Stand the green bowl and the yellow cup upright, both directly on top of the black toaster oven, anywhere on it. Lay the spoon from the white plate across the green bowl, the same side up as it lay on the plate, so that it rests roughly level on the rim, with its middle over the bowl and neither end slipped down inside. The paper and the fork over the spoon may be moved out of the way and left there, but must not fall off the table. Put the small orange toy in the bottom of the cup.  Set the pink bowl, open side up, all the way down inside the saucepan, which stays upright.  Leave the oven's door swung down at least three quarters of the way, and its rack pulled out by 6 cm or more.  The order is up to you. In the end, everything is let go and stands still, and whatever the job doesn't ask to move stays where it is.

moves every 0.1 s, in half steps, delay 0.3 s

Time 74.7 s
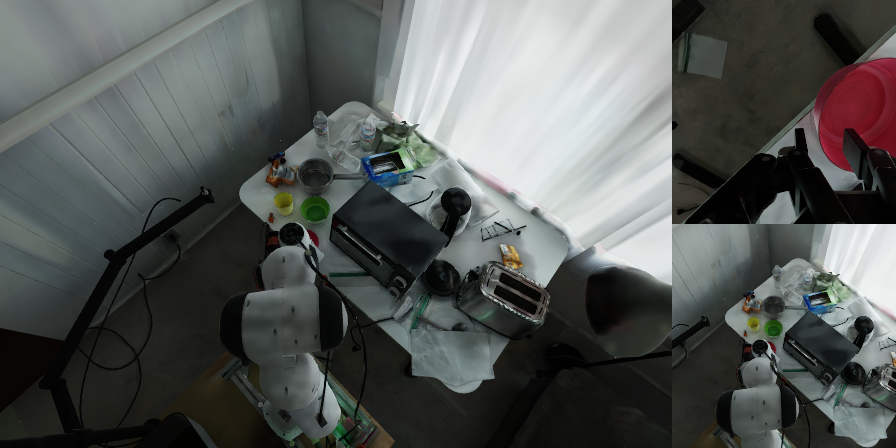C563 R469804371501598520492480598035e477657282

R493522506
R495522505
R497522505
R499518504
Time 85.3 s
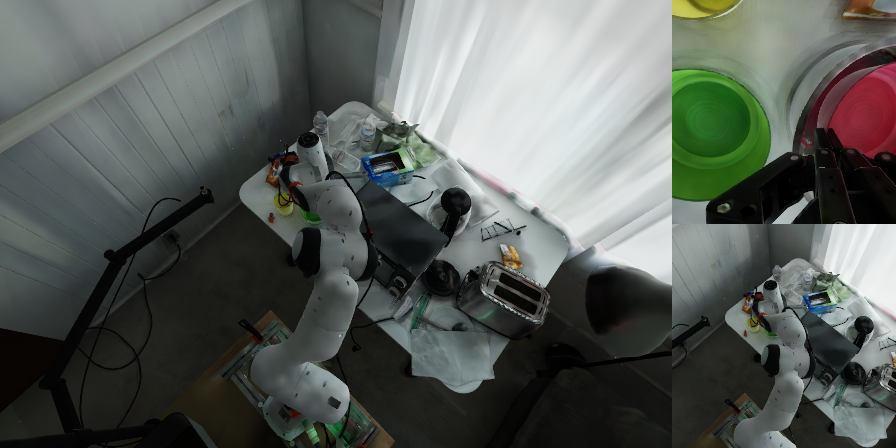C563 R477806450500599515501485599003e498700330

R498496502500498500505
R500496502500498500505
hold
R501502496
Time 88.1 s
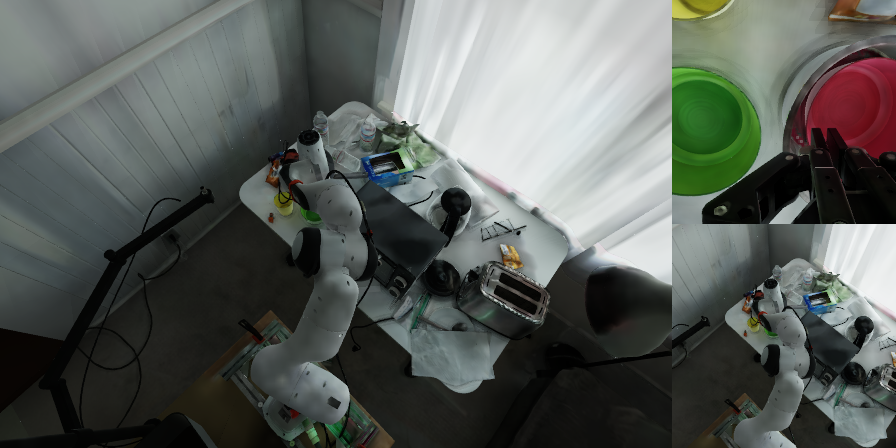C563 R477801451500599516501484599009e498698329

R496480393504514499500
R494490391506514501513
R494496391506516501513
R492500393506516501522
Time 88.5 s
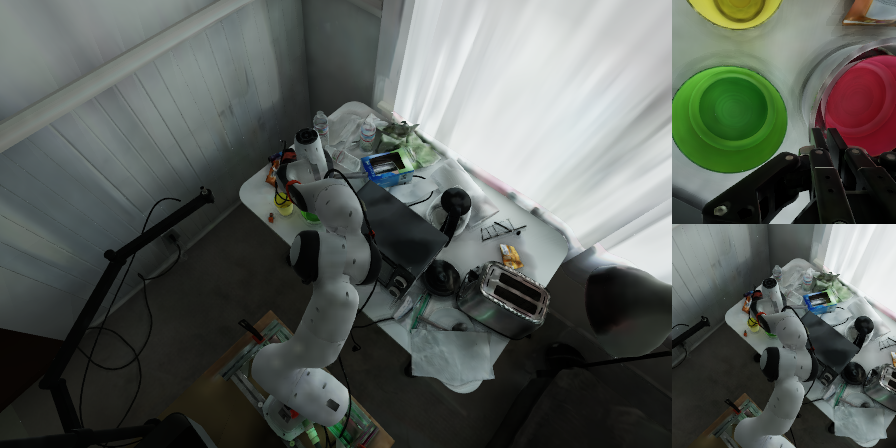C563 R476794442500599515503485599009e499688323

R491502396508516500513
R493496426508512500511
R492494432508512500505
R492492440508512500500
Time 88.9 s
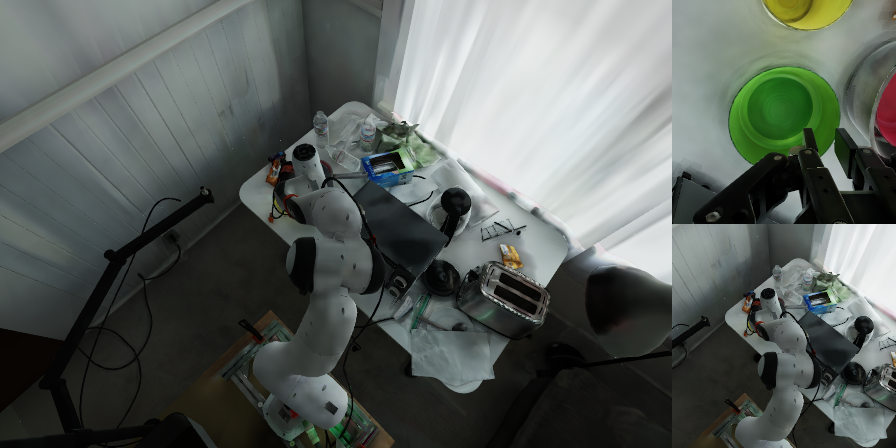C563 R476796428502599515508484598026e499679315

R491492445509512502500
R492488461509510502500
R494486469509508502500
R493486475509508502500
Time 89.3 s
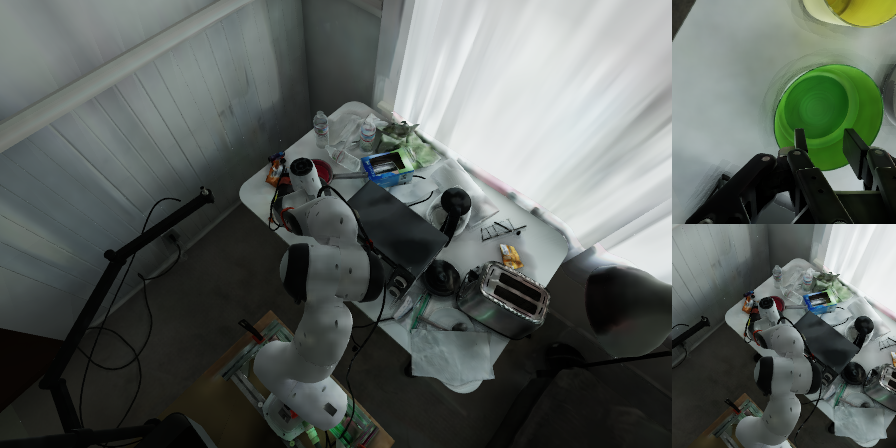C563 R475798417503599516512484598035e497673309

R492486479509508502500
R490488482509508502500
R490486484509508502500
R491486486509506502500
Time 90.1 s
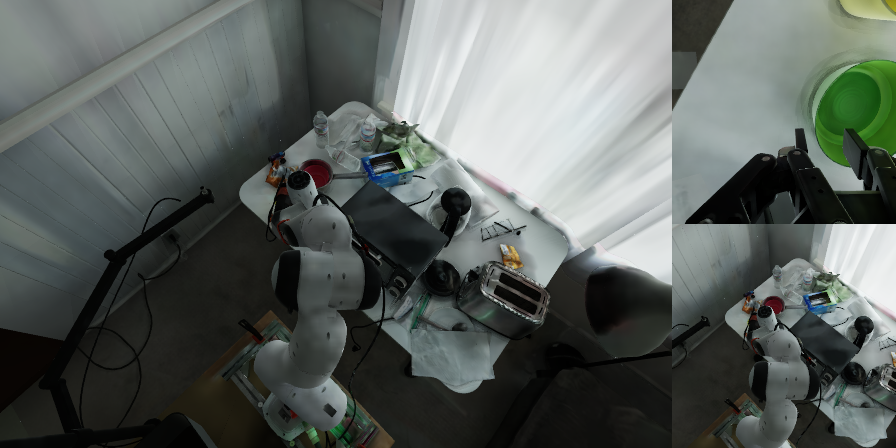C563 R474799408504599517515483597035e494669304

R491484508509506502500
R491484508509504502500
R492484510509504502500
R492484510509504502500
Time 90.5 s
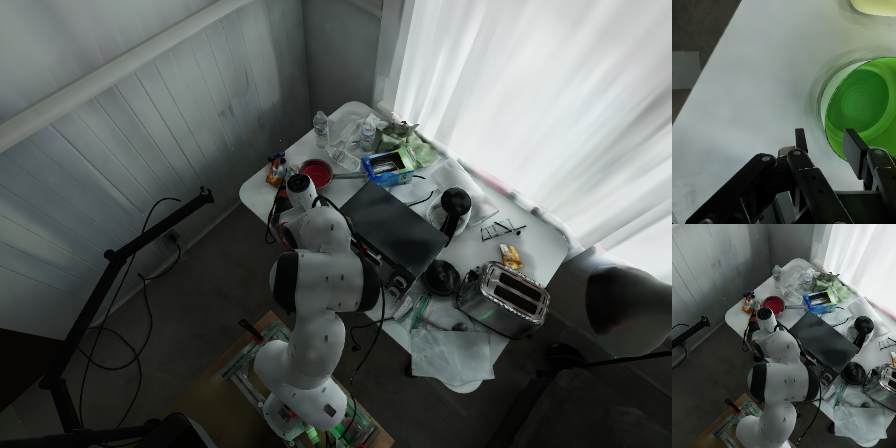C563 R475800406504599516516483597035e494668302

R493486507507504503500
R497490505
R498494502
hold
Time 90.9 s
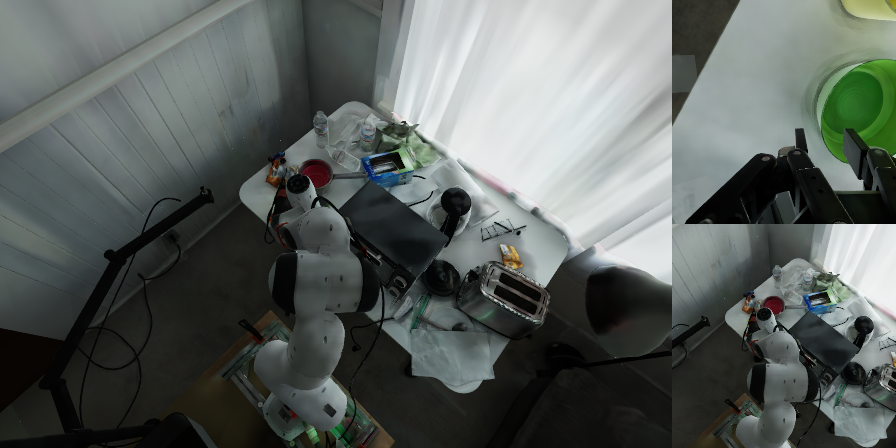C563 R474799407503598519517481597035e493667302

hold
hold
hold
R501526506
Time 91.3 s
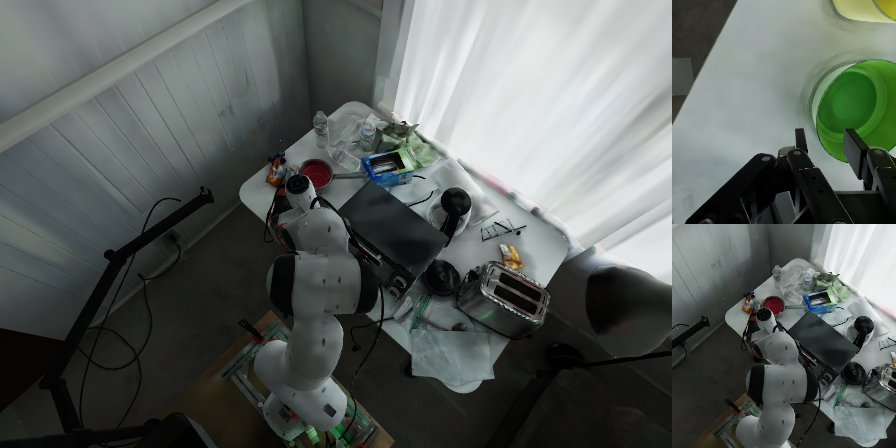C563 R474797407503598520518479596035e493667301

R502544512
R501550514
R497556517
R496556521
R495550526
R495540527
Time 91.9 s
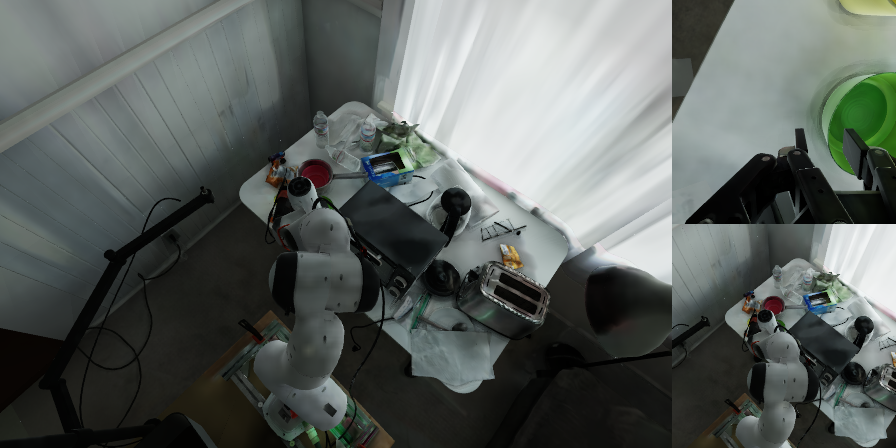C563 R475800407503598520519480596035e493668302

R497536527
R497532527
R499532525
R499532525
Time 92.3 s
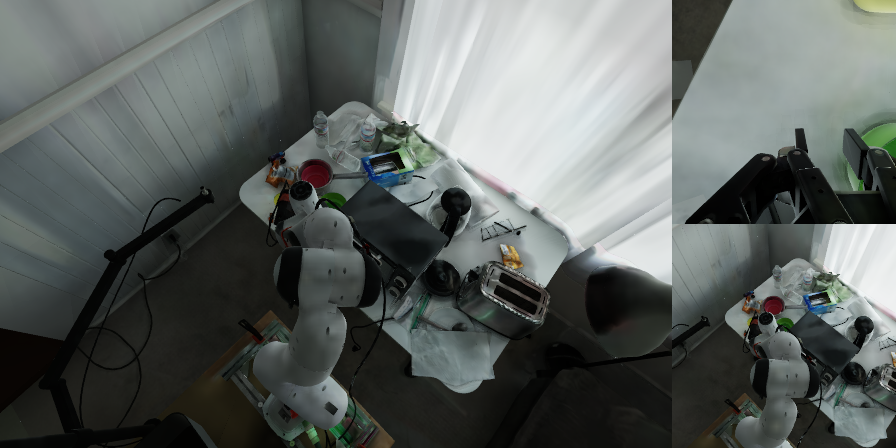C563 R474806407502598520519480596035e495671306

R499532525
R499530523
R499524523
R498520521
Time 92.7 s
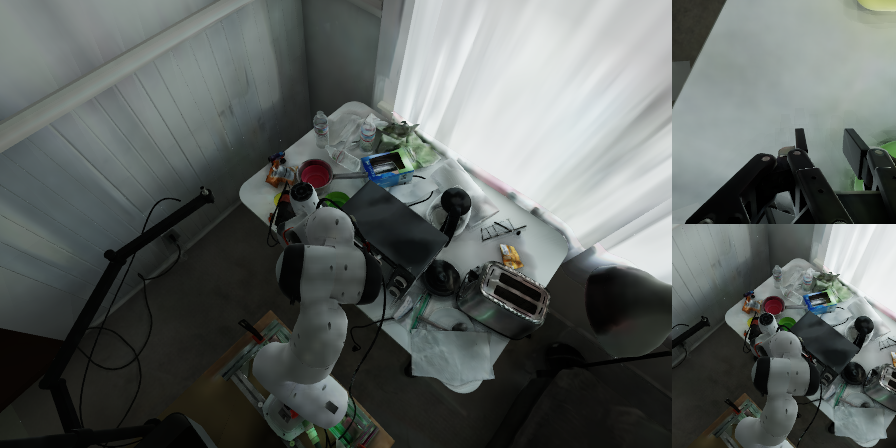C563 R474809408502598520519480596035e495672308

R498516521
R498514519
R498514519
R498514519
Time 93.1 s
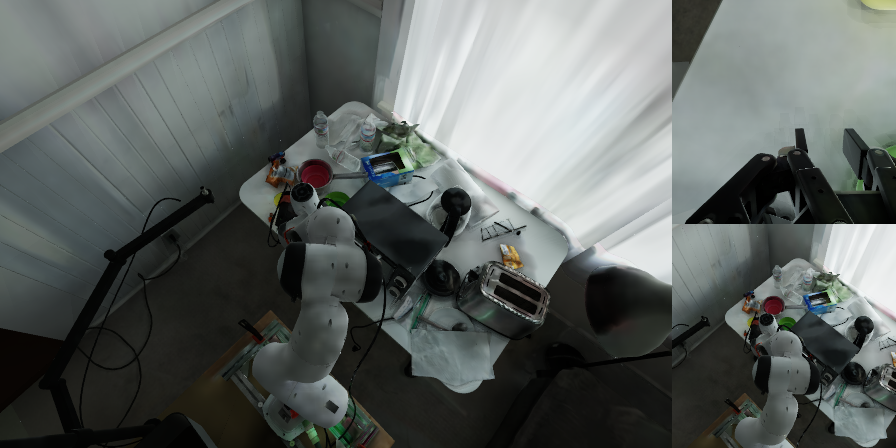C563 R474811408502598520519480596035e496673310

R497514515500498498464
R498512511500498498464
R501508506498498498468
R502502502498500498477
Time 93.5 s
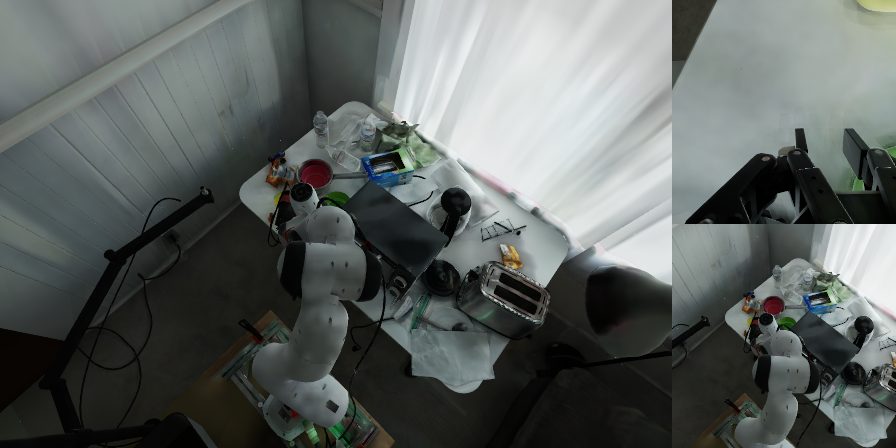C563 R474811410502598520519480596034e496674311

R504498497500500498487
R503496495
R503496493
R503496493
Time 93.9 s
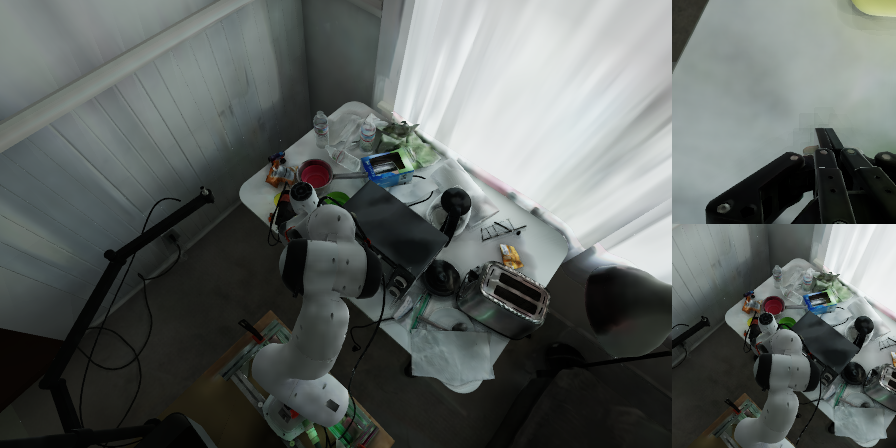C563 R474813411502598520518479596002e496676312

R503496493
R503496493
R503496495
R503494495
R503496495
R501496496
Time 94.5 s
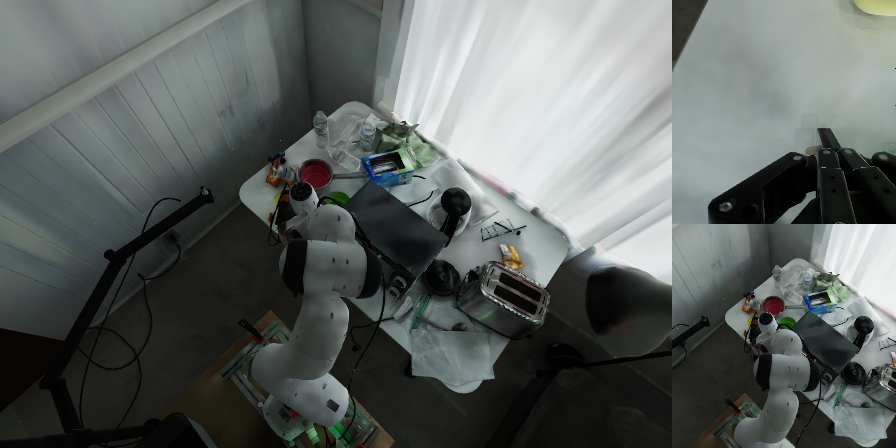C563 R474813411503598520518480596000e496676312

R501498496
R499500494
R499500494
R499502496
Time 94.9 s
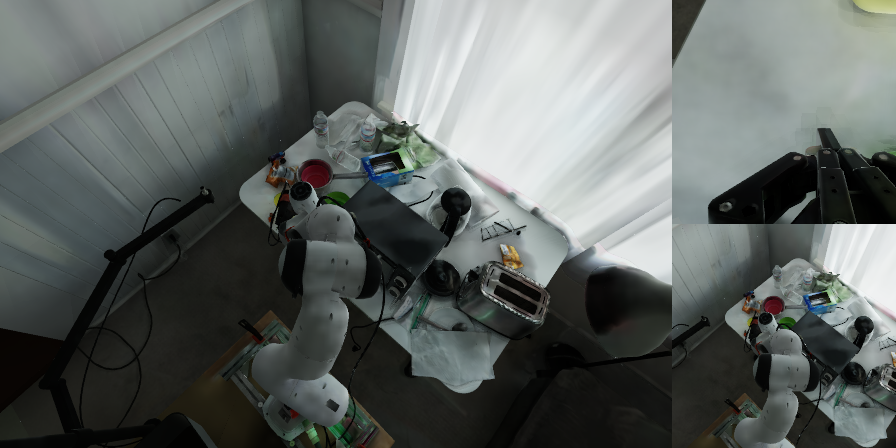C563 R474813411503598520518479596000e496676312

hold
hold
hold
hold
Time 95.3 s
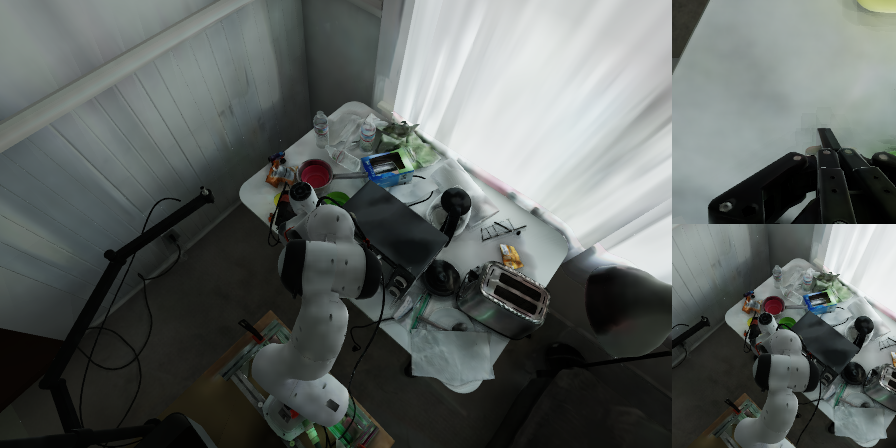C563 R474813410504598520518480596000e496675312

R508488509498514502500
R517476515498530502500
R527464521498542500514
R530458527498548500508
R529456531498552500523
R527456531496552503515
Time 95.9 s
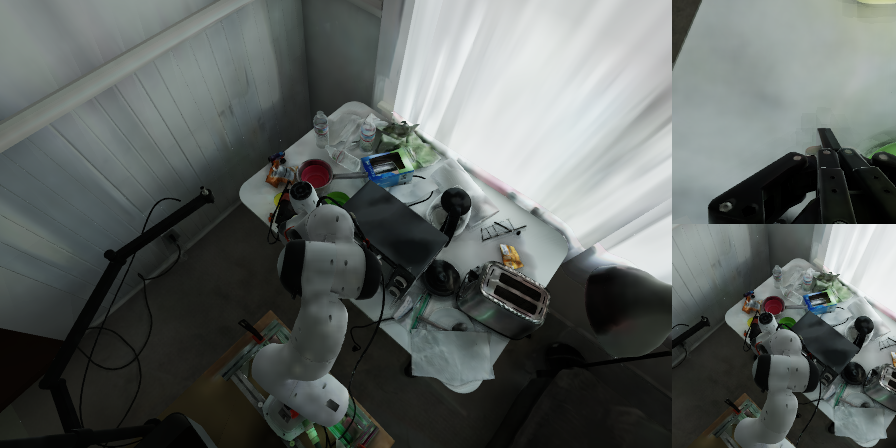C563 R476811411505598520526480595001e495675311

R526458529498552502524
R528462529498552502515
R528464529498554502506
R526464529498554502500
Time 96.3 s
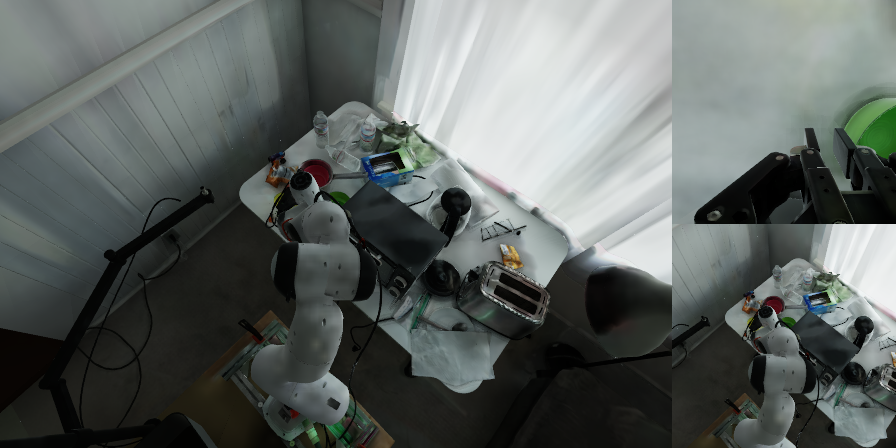C563 R480805414510598518546480586020e493673310

R517476523498538502500e475502509
R506490517498522502500e480504510
R498500509496510503500
R493506506496504503500
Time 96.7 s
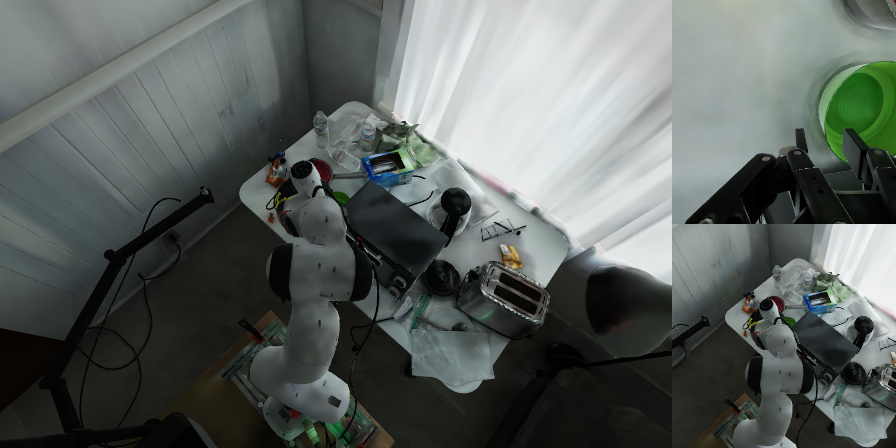C563 R486798417515598515569478569035e490672309

R495506503
R497506505
R497506505
R497506507
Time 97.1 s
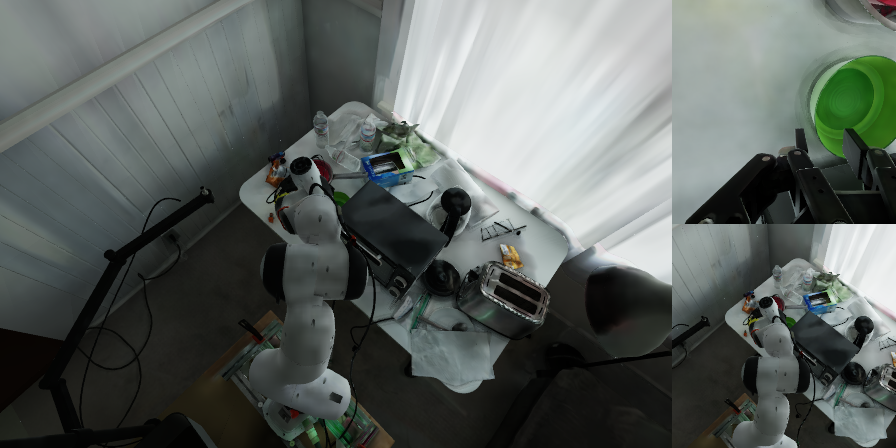C563 R486797418516598515573478564035e488671309

R497508505
R497508505
R499508504
R498504502
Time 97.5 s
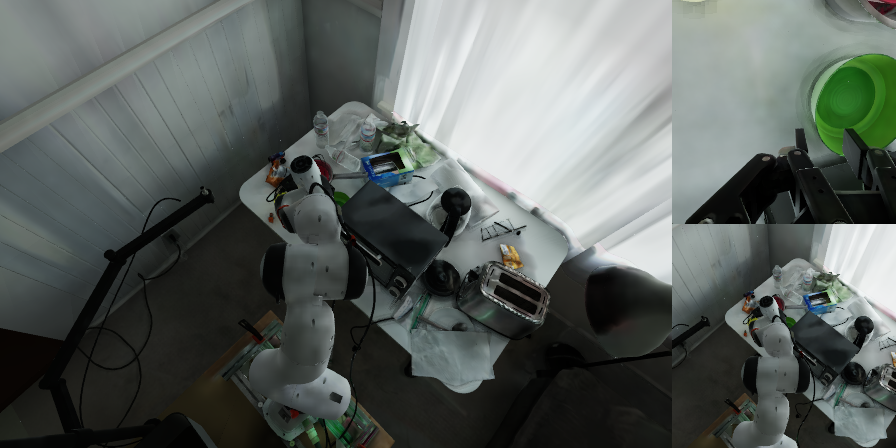C563 R486796418516598514575479563035e488671309

hold
hold
hold
hold
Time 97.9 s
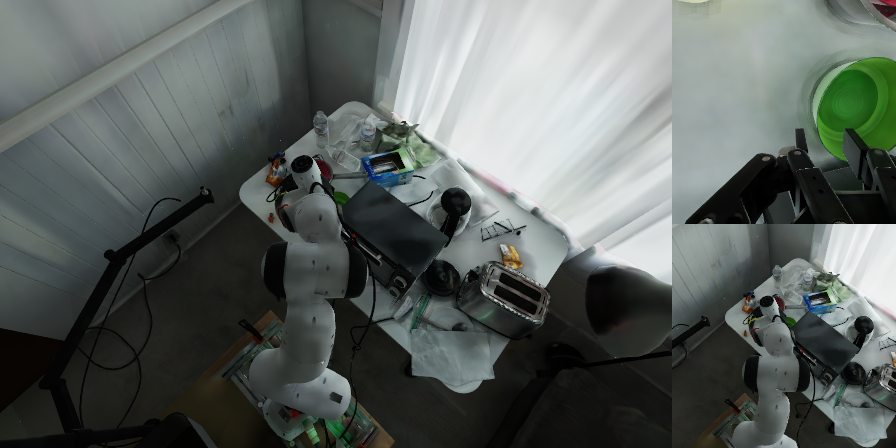C563 R486798419515598513574480564035e488672310

R503522504
R507542507
R508546509
R509550514e488524529
R508546519e481522528
R504542520
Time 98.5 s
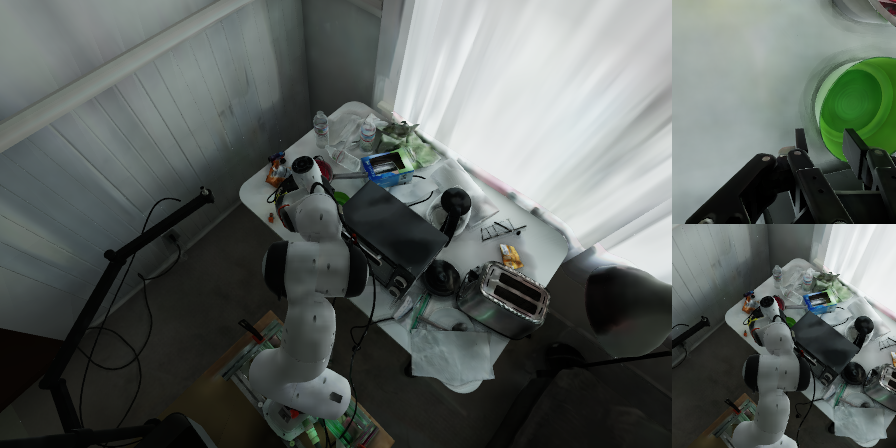C563 R486800419515598512574481564035e488673311

R500532518
R501526516506500501500
R503522516507500503500e480510514
R503522514507500503500e476510513
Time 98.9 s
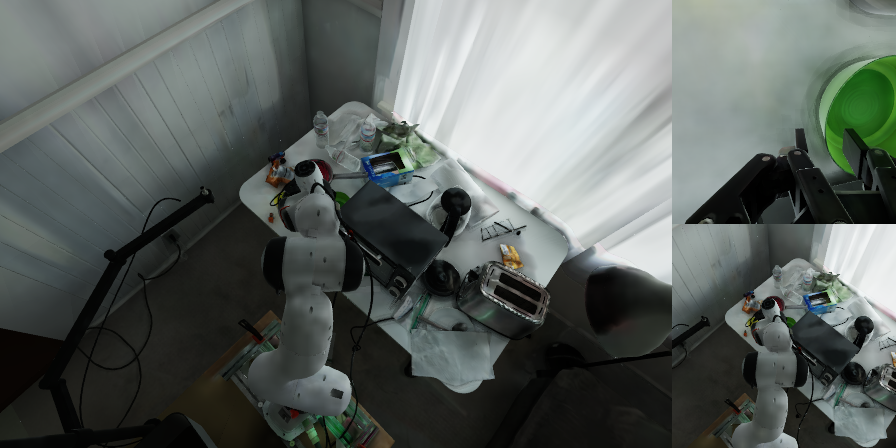C563 R488807419516598511574481565035e486676315

R500520512
R499520513
R500518512
R502514512
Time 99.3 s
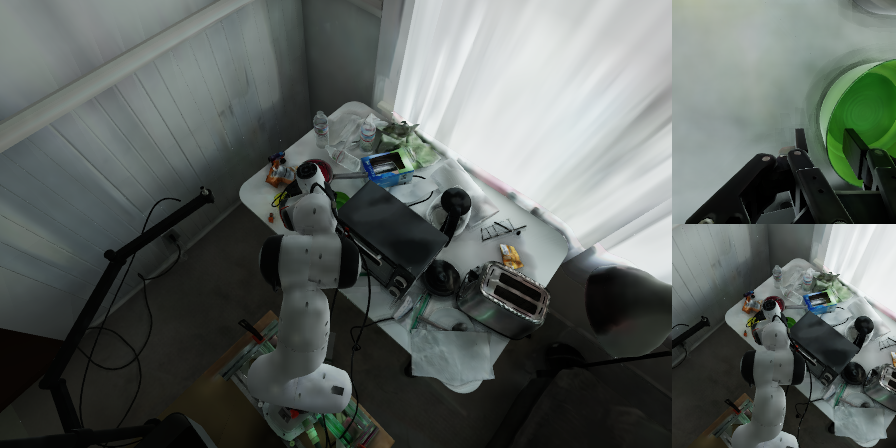C563 R488810420515598511574481564035e485678317

R504510509e487506507
R502506510e487504505
R500504508
R498504509
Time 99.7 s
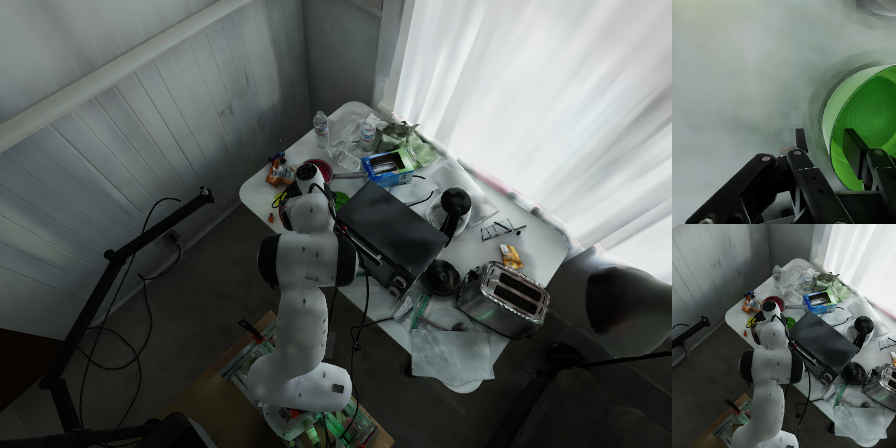C563 R488812420515598511574481564035e483679318

R499504506
R501504504504500499465
R500504500502500500465
R500502498500500500468
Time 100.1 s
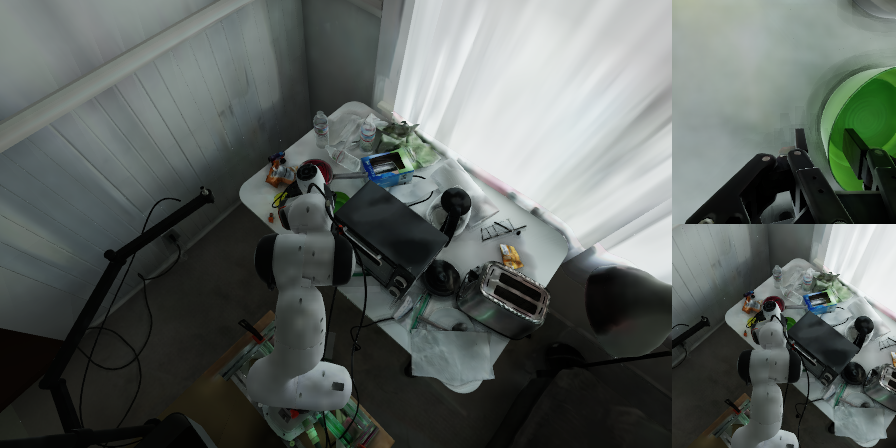C563 R488812421515598512574481564035e482679319

R497500496500500500478
R499500496500500500487
R499500496500500500495
R499500496500500500495
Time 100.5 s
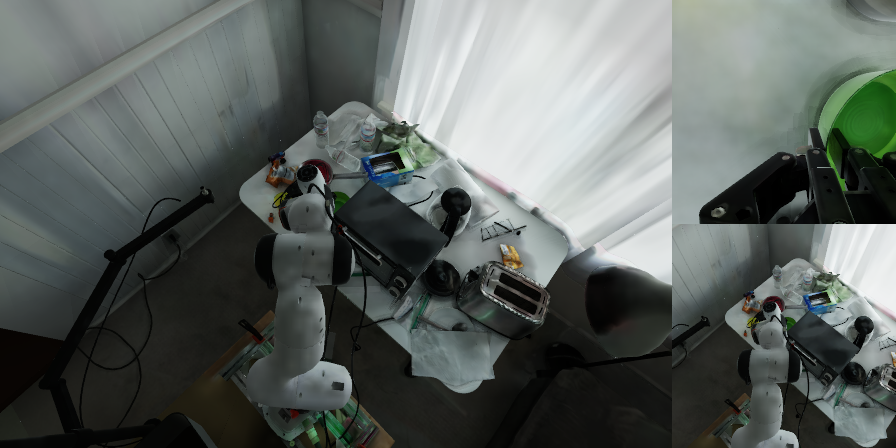C563 R489813422515598513574480564009e481679319

R499500496
R499500496
R499500496
R499500496
R499500494
R499500494
R499500496
R499500496
R499500496
R499500496
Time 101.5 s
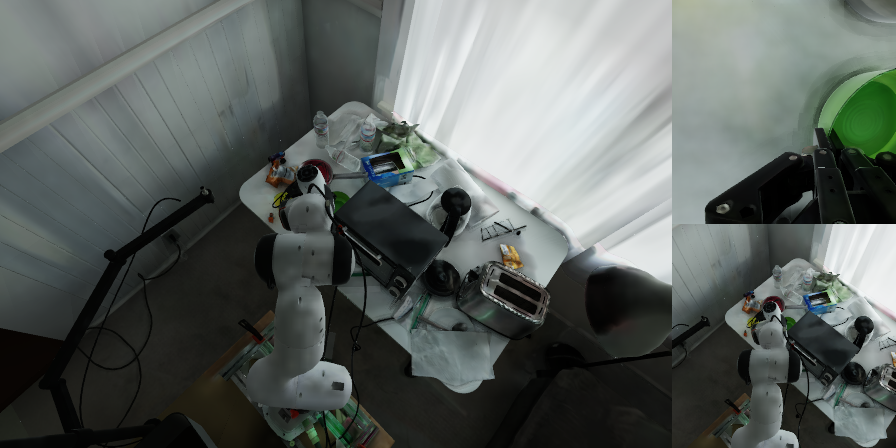C563 R489813422515598514574480564005e481679319

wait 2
R502474498
R502446500
R502418502
R502398502
R502386502e486456452
R502386502e486458452
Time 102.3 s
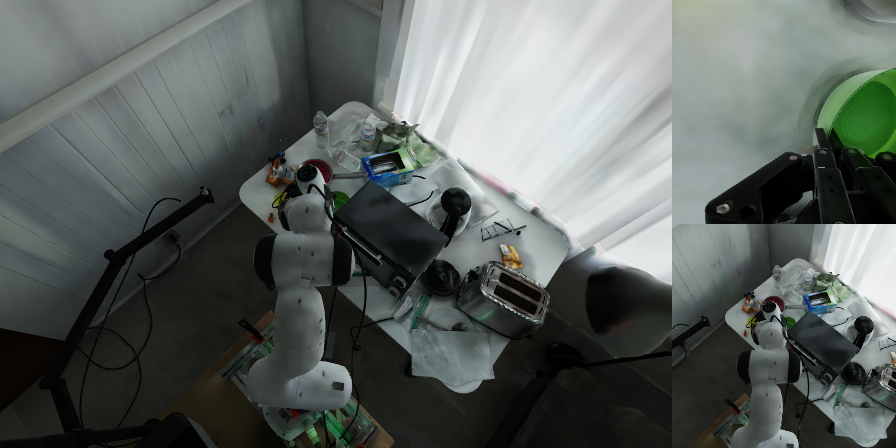C563 R488811422515598514574479564004e481678318

R502388502
R502390502
R503392505
R506392507
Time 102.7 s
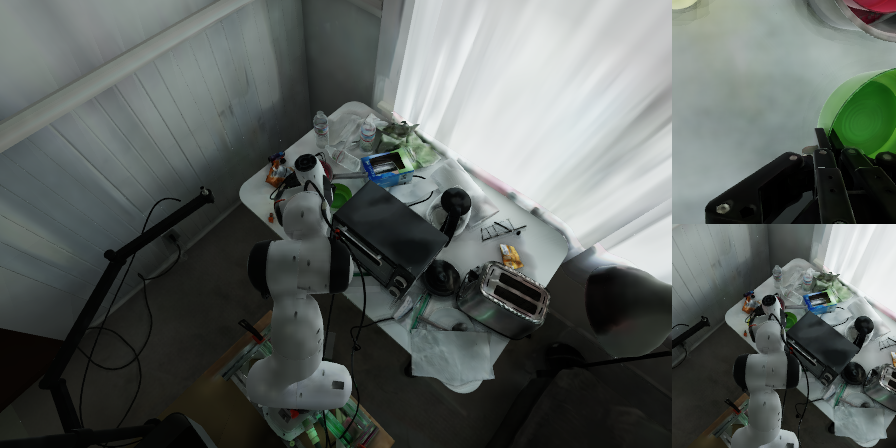C563 R489797423515598515574479564004e480672312

R506392511
R505392513
R506392511
R506390509
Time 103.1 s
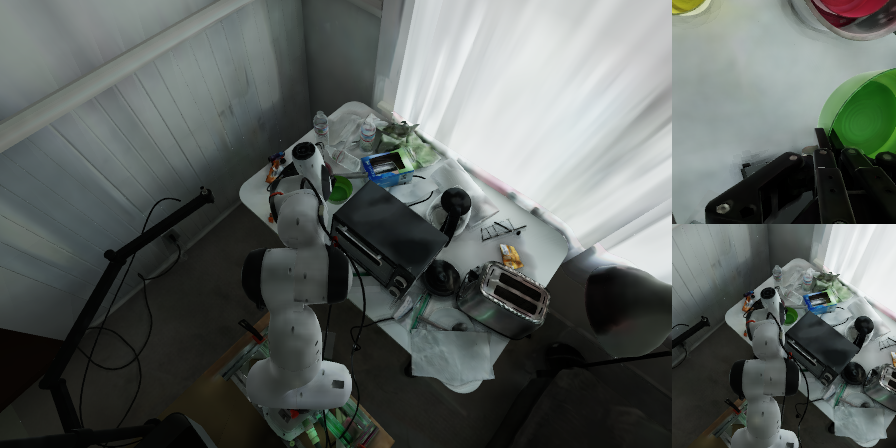C563 R489782422515598515574479564004e479668305

R511392502
R516392497
R526398487
R536402478
